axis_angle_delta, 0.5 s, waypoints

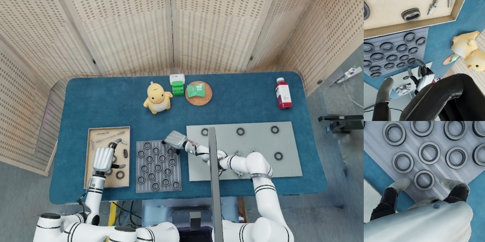R 401 90 31, -20 17 -97, 66 75 0, 54, tips 24 92 124, 19 136 143, -2 80 88, -16 86 79, -35 85 78. L 360 317 178, 40 -61 -68, 90 12 42, 102, tips -9 63 143, -4 154 153, 10 74 84, 22 85 73, 39 88 65. Camera 58 49 1342, 36 -2 -93, -4 -100 0

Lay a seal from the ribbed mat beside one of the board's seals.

right position: -0.1 -0.1 -1.6; rotation: -0.01 -0.62 0.78 0.5; gripper: 4.6; thumb: 0.0 0.1 -0.2; index: 0.0 -0.2 0.0
